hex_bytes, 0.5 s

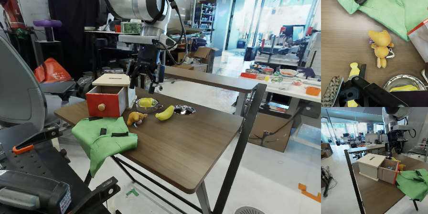R -65 219 631, -19 93 -30, -82 1 58, 88. Camera 323, 1 40 91, 100 -3 0

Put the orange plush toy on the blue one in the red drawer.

7E67E082480982475A000
